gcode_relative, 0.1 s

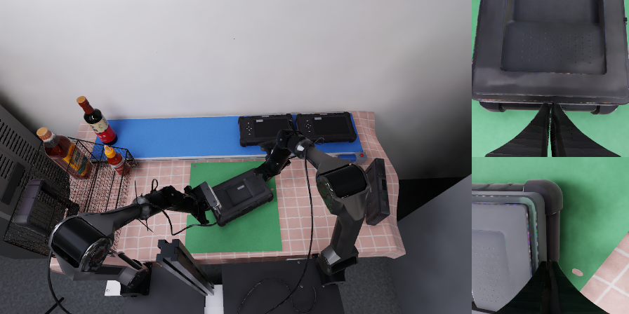R 306 -132 64, -11 26 -96, 40 -87 -29, 0. L 204 76 69, 20 -45 -87, -90 -43 2, 0. Camera -140 -20 965, 51 -1 -86, -5 -100 -2

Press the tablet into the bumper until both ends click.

T1 G91 G1 X0.2 Y-0.7 Z-2.4
T2 G91 G1 X-0.7 Y0.0 Z-3.9 A0.0 B0.2 C-0.1 S0.0
